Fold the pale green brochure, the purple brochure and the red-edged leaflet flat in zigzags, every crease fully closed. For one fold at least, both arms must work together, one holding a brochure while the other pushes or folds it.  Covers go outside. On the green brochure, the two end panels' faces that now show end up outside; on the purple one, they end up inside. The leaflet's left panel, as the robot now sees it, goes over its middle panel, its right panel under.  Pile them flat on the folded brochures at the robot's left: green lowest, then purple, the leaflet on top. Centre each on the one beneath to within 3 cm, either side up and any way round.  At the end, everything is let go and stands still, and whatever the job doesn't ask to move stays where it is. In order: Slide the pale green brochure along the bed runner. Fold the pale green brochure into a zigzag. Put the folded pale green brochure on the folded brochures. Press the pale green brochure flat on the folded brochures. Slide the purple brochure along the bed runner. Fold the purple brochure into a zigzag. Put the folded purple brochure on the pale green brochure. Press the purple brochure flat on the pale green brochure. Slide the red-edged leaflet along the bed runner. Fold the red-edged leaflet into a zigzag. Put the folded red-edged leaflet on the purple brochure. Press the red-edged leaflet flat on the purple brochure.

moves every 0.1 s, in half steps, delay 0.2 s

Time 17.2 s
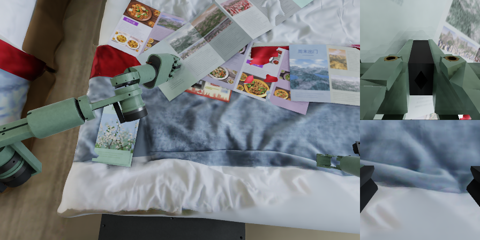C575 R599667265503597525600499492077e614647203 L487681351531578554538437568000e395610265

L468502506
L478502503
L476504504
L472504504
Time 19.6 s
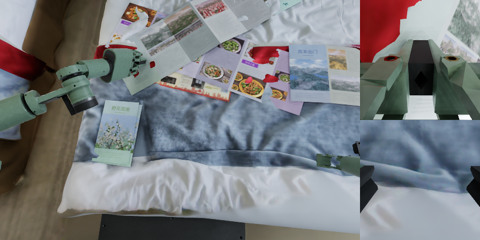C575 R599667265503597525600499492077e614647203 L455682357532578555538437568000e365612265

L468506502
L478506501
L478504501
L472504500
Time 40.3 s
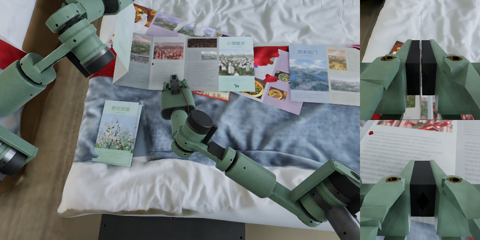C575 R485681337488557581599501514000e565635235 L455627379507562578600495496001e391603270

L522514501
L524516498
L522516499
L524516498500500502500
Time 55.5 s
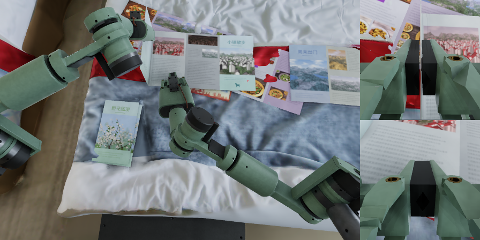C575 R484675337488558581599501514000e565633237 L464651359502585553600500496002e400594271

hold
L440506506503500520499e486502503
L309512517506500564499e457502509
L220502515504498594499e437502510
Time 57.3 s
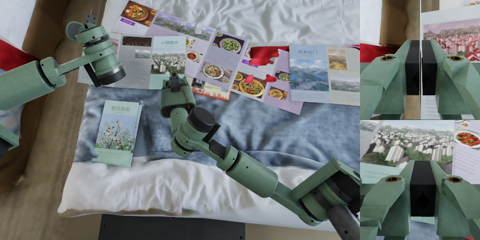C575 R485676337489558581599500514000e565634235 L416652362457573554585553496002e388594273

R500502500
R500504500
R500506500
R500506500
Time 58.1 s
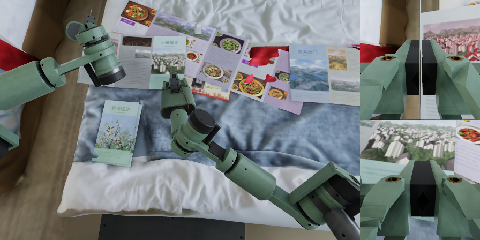C575 R485678337488558581599501514000e564636233 L416652362457573554585553496002e388594273

R498504498
R498506498
R500506500
R500506500
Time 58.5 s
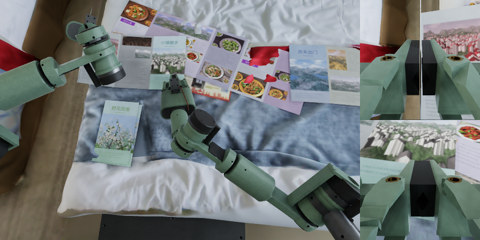C575 R485679337488558581599501514000e563636232 L416652362457573554585553496002e388594273

R500506500
R500504500
R500504500
R500504500
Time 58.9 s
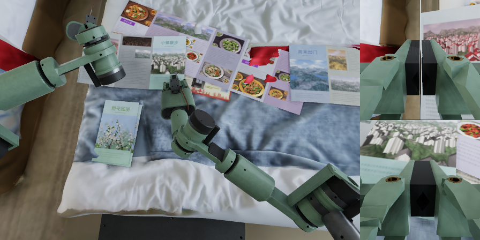C575 R485679337488558581599501514000e563636232 L416652362457573554585553496002e388594273

R500506500
R500506500
R500504498
R500504500
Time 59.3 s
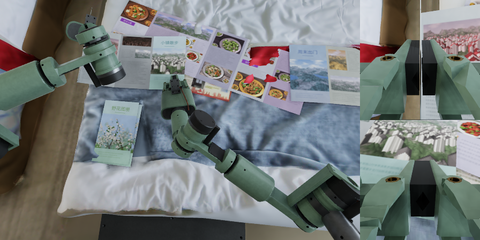C575 R485680337488558581599501514000e563637232 L416652362457573554585553496002e388594273

R500506500
R500506500
R500506500
R500506498
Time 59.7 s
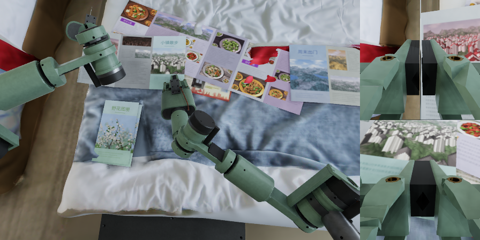C575 R485681337488557581599501514000e563637232 L416651362457572554585553497002e388594273

R500506498e495506490
R500508498
R500508498
R500500500
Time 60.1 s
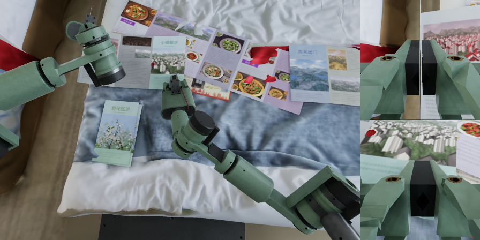C575 R485681337488557582599501514000e563637231 L416651362457572554585553497002e388594273

hold
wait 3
L514460499502500494499
L526418498501500486499
L540404499499500482499
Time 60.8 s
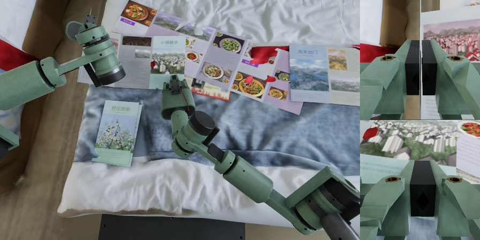C575 R485681337488557582599501514000e562638231 L417650361457573554585552497002e388593274

L548408499499500480499
L558416500501500478499
L566420500501500478499
L552450499501500484499
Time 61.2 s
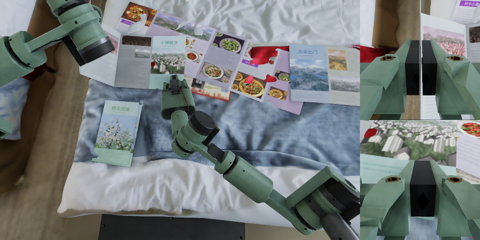C575 R485681337488557581599501514000e562638231 L425632361467578553591540497002e389584276

L534480500499500490499
L526492498499500492499
L526488500501500492499
L528490500499500492499
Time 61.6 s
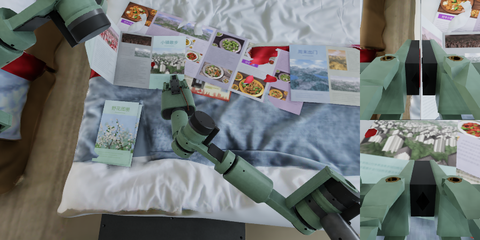C575 R485681337488557581599501514000e562637231 L435623361476581553595531496002e393578277

L528490500499500492499
L526490498499500492499
L526498498499500492499
L528506500502498494499
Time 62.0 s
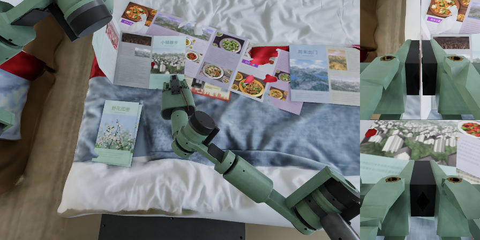C575 R485681337488557581599501514000e562637231 L441621360481583553597525496002e395577277

L528510500502498494499
L526510498500500494499
L526510500500500494499
R502504500 L526510500499500492499
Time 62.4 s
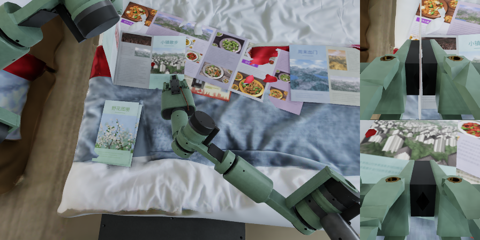C575 R485681337488557581599501514000e562637231 L447622360485583553598520496002e398577276

L526510500499500492499
L516506499
L514508499500498496499
L520514501
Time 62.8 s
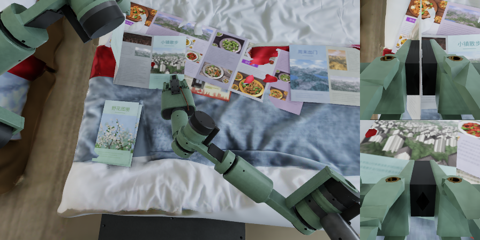C575 R485681337488557581599501514000e562637231 L452624360489584553599516495002e400577275

L524518498502498496499
L524518498502500494499
L522518501500500494499
L522516501500500494499
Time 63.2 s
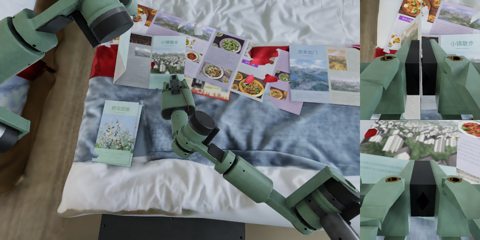C575 R485681337488557581599501514000e562637231 L456627360491584553599513496002e402579274

L522516499
L514510499
L514512501500498496499
L516518501
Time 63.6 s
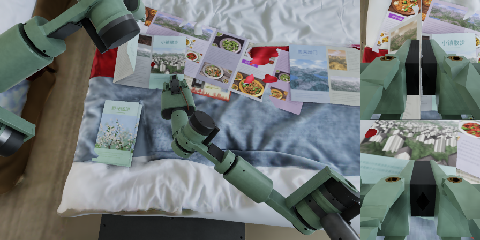C575 R485681337488557581599501514000e562637231 L461630360494585553599510495002e404580274

L520520499500498494499
L520518499
L520520501500500496499
L520520501500500494499
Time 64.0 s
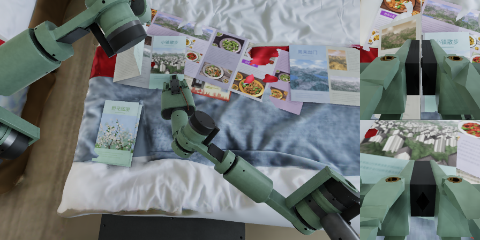C575 R485681337488557581599501514000e562637231 L465634360497585553600507496002e406582273

L520520499
L512514499
L510514501502498498499
L512522499502500496499e498504500
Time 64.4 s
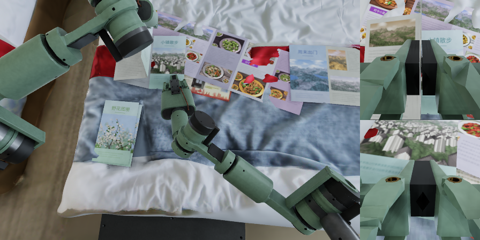C575 R485681337488557581599501514000e562637231 L469638360499585552600504496002e408583272

L514524499e498502500
L512524501500500498499
L512524499500498496499
L514524499
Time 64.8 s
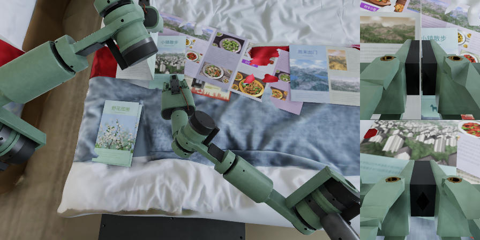C575 R485681337488557581599501514000e562637231 L472642359501585553600502495002e408585271

L514524501
L508516501500500498499
L502516500
L498524500
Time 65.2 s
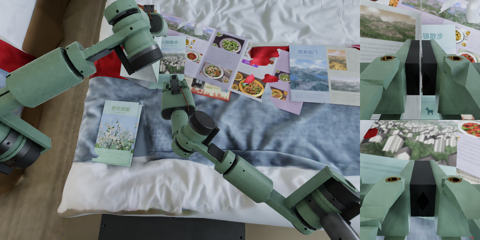C575 R485681337488557581599501514000e562637231 L475647359502585553600500496002e410587270

L498530500
L498530500
L498528500e498502500
L498528500e500502500
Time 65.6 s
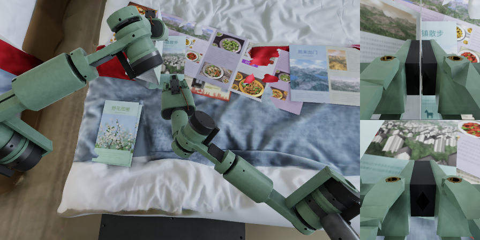C575 R485681337488557581599501514000e562637231 L474652359503585553600499496002e410589269

L498528500
L498520500
L500506500500498500514
L500500500500498500512
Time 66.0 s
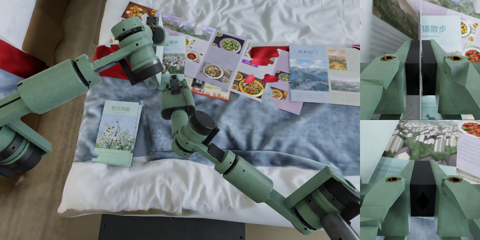C575 R485681337488557581599501514000e562637231 L474658359503585553600499496002e409591269

L500500500500500500510
hold
hold
hold
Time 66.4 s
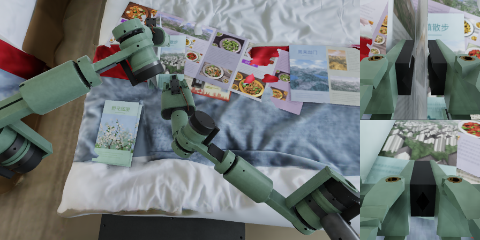C575 R485681337488557581599501514000e562637231 L474658359502585552600499497012e409591269

hold
L500456500
L500410500
L502426502500500500540
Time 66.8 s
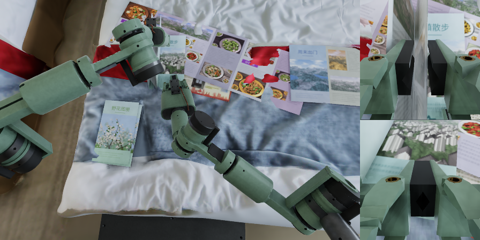C575 R485681337488557581599501514000e562637231 L474657359502585552600500497012e409590269

L500466502500500500540
L500490500500500500540
L500498500500500500534
L500500500500500500522
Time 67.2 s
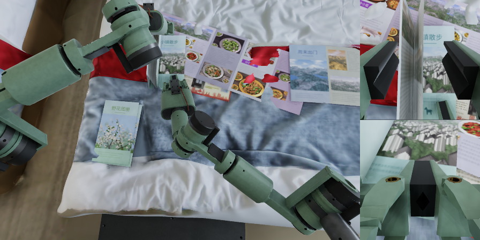C575 R485681337488557581599501514000e562637231 L474645359502585553600500496048e409584271

L500500500500500500512
hold
hold
hold
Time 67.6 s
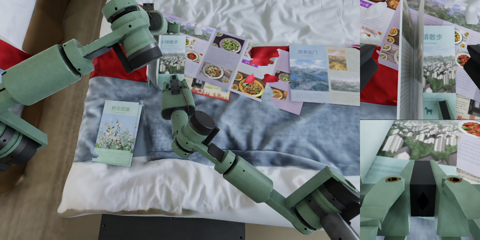C575 R485681337488557581599501514000e562637231 L474645359502585553600500496075e409584271

R489456491
R479412481
R483438487
R494482498
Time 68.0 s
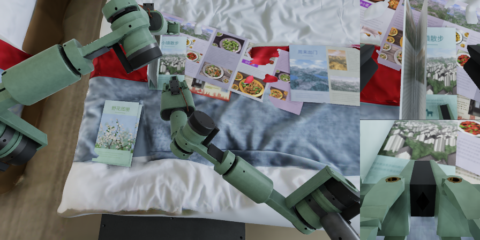C575 R484677335489558581599500513000e562637231 L474645359502585553600500496075e409584271

hold
hold
hold
L496530500e498516496
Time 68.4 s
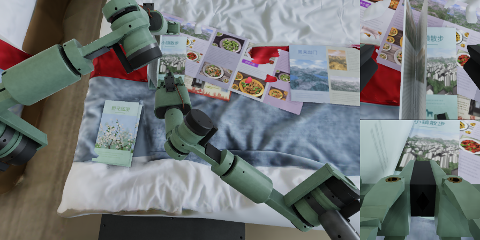C575 R482671335488557581599501514000e560635233 L474645359502585553600500496075e409585270

L490586501e491546491
L488596499e491552487
L494550498e495528492
L498512498
hold
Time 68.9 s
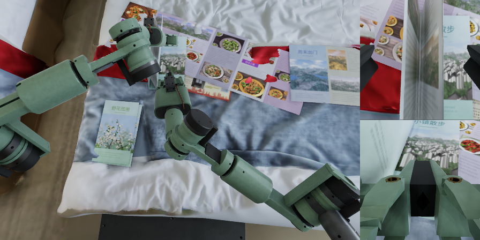C575 R482671335488557581599501514000e560635233 L471659360502585552600500497075e408592269

hold
hold
hold
L500500500500500500460
L500500500500500500460
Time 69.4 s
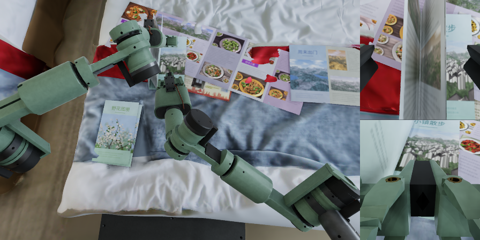C575 R482671335488557581599501514000e560635233 L472660359502585552600500497075e408592269

L500500500500500500460
L500498500500500500460
L500500500500500500473
L500500500500500500489
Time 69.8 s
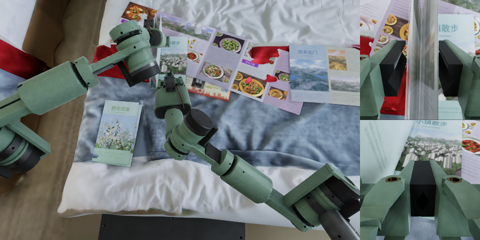C575 R482671335488557581599501514000e560635233 L472660359502585552600500497020e408592269

hold
hold
hold
L500496500
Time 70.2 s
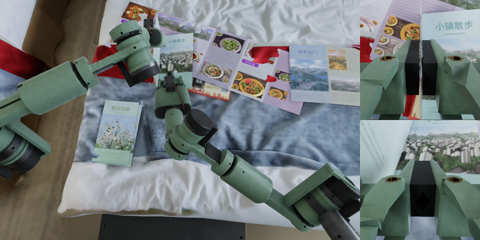C575 R482671335488557581599501514000e560635233 L472659360502585553600500496002e408592269

L500490500
L500468500
L500448500
L492422503500500496499
L484402503499500492499
L482398503501500486499
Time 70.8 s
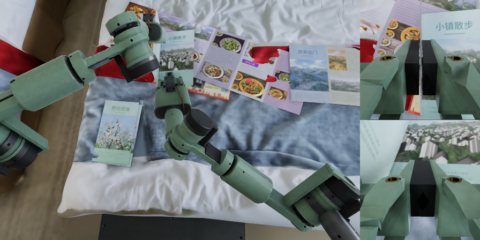C575 R482671335488557581599501514000e560635233 L472652359503585552600499496002e406589271

L484396503501500482498
R502504496 L492418505500500474498
R504510494 L506440506502498466498
R500506496 L512468501500498464499
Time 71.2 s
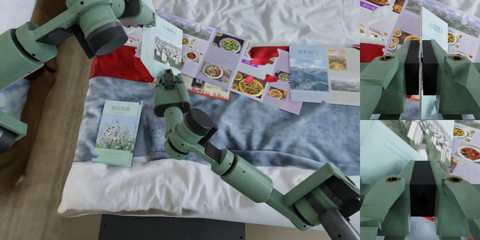C575 R481668336487555582599502514000e560635233 L469635358510586551600491496002e398583275

L514488501498500466499
L518500501498500466499
L520508499500500464499
L520516499498500468499
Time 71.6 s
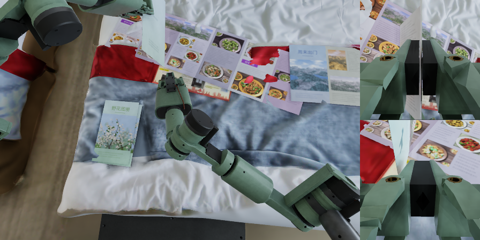C575 R483671335488558581599501514000e561635232 L473624359534579552593463496002e385588276

L518520501498500472499
L516518499499500478499
L514522497499500480499
L516522499501500478499
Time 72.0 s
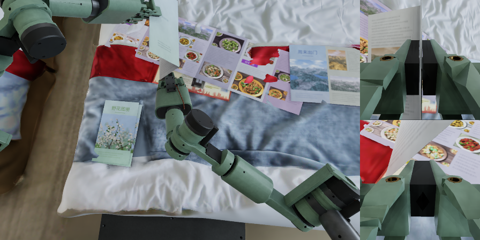C575 R483671335488558581599501514000e561635232 L477627359551569551582442497002e377598273

L514526499499500480499
L510518499499500486499e487522489
L508520499499500488499
L508524499499500484499
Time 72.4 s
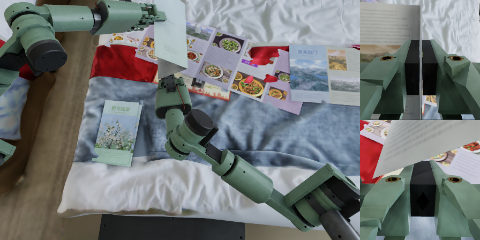C575 R483671335488558581599501514000e561635232 L480631359561561550572431497002e373607269

L508530497499500482499
L508530499499500484499
L506520500499500490499
L506518498499500490499
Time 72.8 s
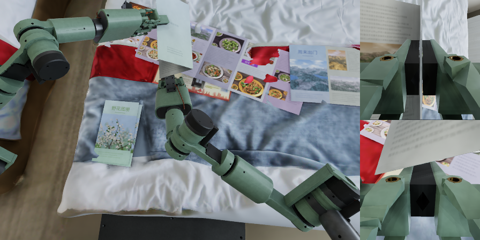C575 R483671335488558581599501514000e561635232 L482635359568554551563423497002e371613266

L506524500499500486499
L506528500499500486499
L506528498499500488499
L506522500499500488499
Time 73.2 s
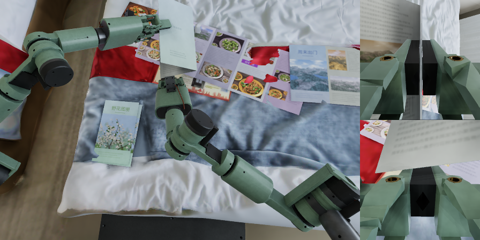C575 R483671335488558581599501514000e561635232 L483640359572548550556417497002e370618262

L504516500499500492499
L502468500
L500422500
L500440502
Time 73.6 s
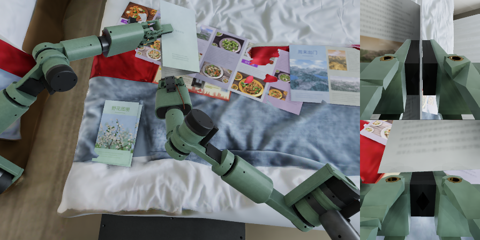C575 R483671334488558581599501514000e561635232 L484643359575543550551414498002e369621260

L498484502
hold
hold
hold
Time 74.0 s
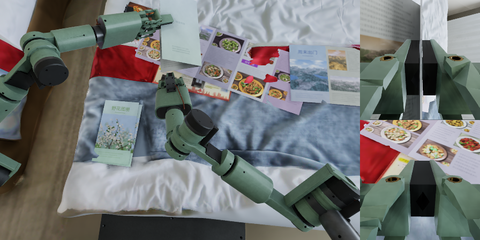C575 R483671334488558581599501514000e561636232 L485633359576542550550413497002e369618262

hold
R507470461
R511440423
R538442433
R561454460
R568454467
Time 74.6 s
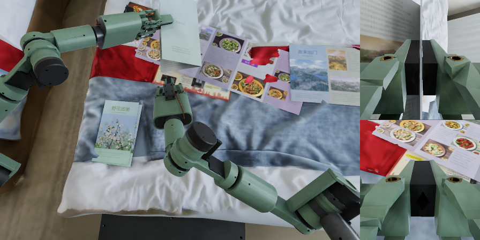C575 R483663324487558581599501515000e563638231 L485633359576542550550413497002e369618262

R568456467
R570454465
R570456467
R568456467
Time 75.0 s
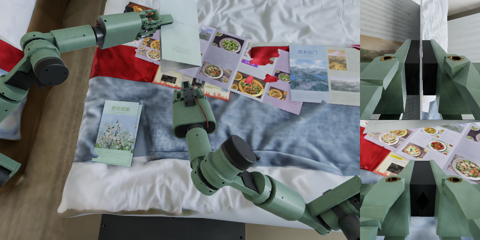C575 R498653317488557581599501514000e574640230 L485633359576542550550413497002e369618262

R568456467
R541474481
R514494497
hold
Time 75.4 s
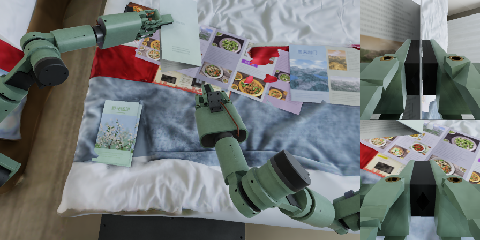C575 R512643310488557581599501514000e583640230 L485633359576542550550413497002e369618262

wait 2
L496500500e494502498
L484502503504498498499e480504495
L470506502508498495499e457506489
L458512497512500495499e437506484
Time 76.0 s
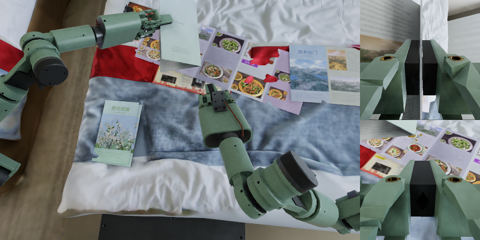C575 R513643310488557581599501514000e584640230 L484634359576542550549413497002e368619261

L447518490514500493499e422506479
L438528476513500491499e408504470
L435534460513504491499e399498465
L428544441511506491499e393490459
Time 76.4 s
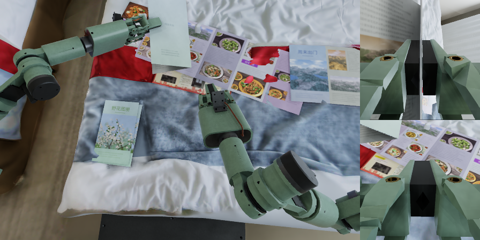C575 R513643310488558581599501514000e584640230 L475636357578533554545411489002e354619258

L425552421505508490499e390486451
L421560401503510490499e392478447
L416558389497510486499e394470445
L414554383493510488499e400458447
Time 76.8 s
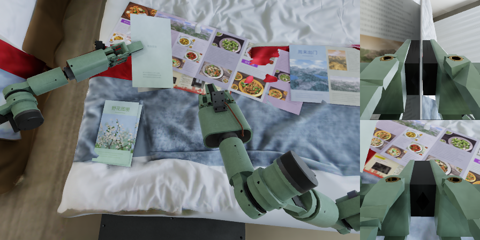C575 R513643310488558581599501514000e584640230 L463644346582524552538410481002e335618250

L414548378491508489499e410456446
L414540381487504485499e420454447
L419530395485502487499e435454454
L424520409487502489499e445456460
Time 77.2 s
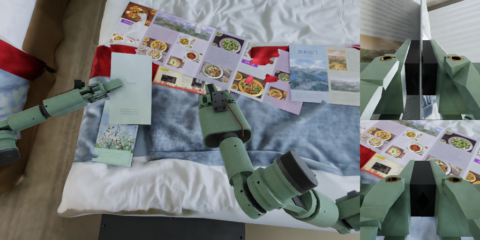C575 R513643310488558581599501514000e584640230 L443655318588516545526405484002e312610238

L437514422487500491499e458462467
L452510445492500495499e470472476
L474504470496500496499e485484487
L489502489e494494494
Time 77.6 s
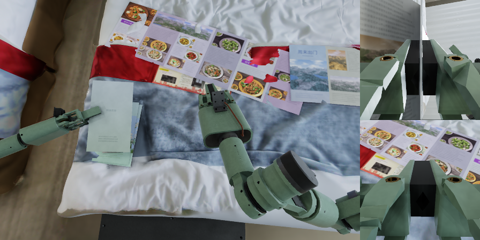C575 R513643310488558581599501514000e584640230 L429659299589513543518402493002e301602230

hold
hold
hold
hold
